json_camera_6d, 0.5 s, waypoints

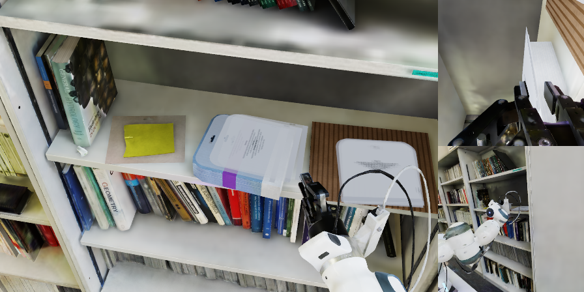R 186 78 1089, -22 -72 66, 2 67 74, 22. Camera 1354, -1 -68 -73
{"arm": {"position": [0.186, 0.078, 1.089], "rotation": [0.974, -0.178, 0.137, 0.019, 0.672, 0.740], "gripper": 0.022}}

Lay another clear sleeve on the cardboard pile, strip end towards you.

{"arm": {"position": [0.179, 0.074, 1.099], "rotation": [0.973, -0.178, 0.147, 0.015, 0.683, 0.730], "gripper": 0.023}}
